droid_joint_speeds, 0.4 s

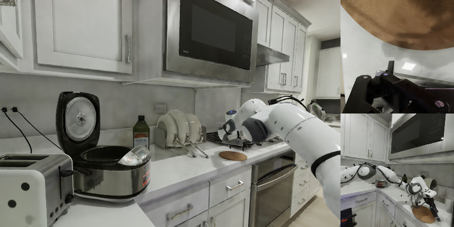R joints -15 57 -34 -65 7 143 38, 677 -558 23, 16 -51 -84, 95 30 0, 86. Camera -9 569 385, 80 -59 -8, -59 -81 2

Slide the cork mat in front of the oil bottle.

[-0.01, 0.00, 0.01, 0.00, -0.02, 0.00, 0.01, 0.00]
